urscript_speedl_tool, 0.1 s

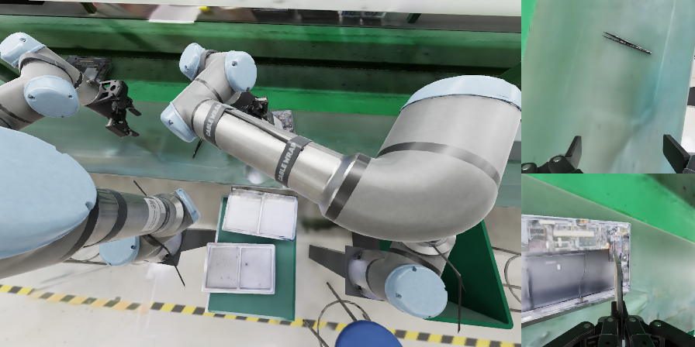R -2 579 410, 55 83 6, 83 -55 9, 6. L -475 579 386, 18 98 2, 11 0 -99, 88. Camera 742, -2 95 31, 100 3 0

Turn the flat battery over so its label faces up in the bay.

speedl(in_tool([0.000, -0.012, 0.018, -0.09, 0.01, -0.01]), a=5) # right
rq_move(254) # right
speedl(in_tool([0.000, -0.003, -0.004, 0.00, 0.00, 0.00]), a=5) # left
rq_move(0) # left
